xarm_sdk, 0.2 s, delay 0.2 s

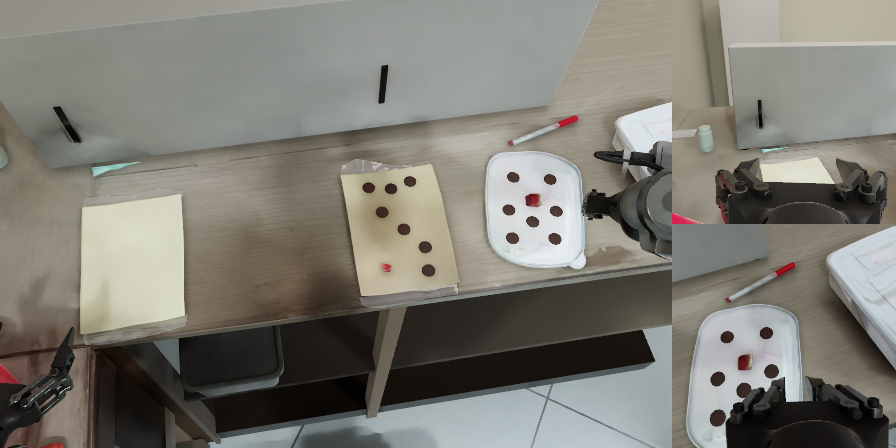R 540 -448 76, 48 -12 -87, -28 -96 -2, 25. L 419 345 204, 94 -22 -27, -23 -97 1, 89. Camera 118 27 916, 48 -8 -88, -16 -99 0
right.set_servo_cartesian([539.9, -448.3, 76.2, -178.5, -29.9, -16.9])
right.set_gripper_position(238)
left.set_servo_cartesian([419.2, 345.5, 203.9, 178.4, -74.6, -11.7])
left.set_gripper_position(850)

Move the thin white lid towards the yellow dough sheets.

right.set_servo_cartesian([552.1, -458.7, 61.1, -179.9, -27.7, -17.2])
right.set_gripper_position(228)
